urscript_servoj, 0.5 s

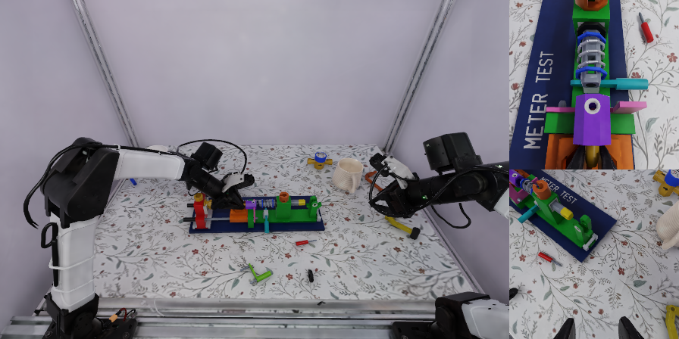R joints 10 57 52 -48 -21 -24, 249 -290 205, 50 44 -74, 66 -75 0, 33. L joints -31 117 79 -24 37 47, 344 67 79, 0 -71 -71, -100 -2 2, 9. Camera -173 6 660, 77 2 -64, 1 -100 -2
servoj([0.1809, 0.9930, 0.9061, -0.8338, -0.3579, -0.4131]) # right
rq_move(162) # right
servoj([-0.5483, 2.0466, 1.3799, -0.4220, 0.6442, 0.8119]) # left
rq_move(230) # left

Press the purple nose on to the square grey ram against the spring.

rq_move(163) # right
servoj([-0.5606, 2.0529, 1.4036, -0.4233, 0.6301, 0.7975]) # left
rq_move(255) # left
